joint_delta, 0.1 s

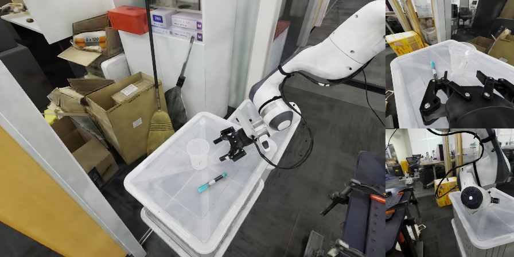R joints -43 66 24 -99 85 141 18, 648 -69 74, 62 63 -46, 72 -69 2, 89. Camera 389 405 729, 45 -56 -70, -81 -58 -5

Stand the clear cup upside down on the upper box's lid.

R507518499523499499515499
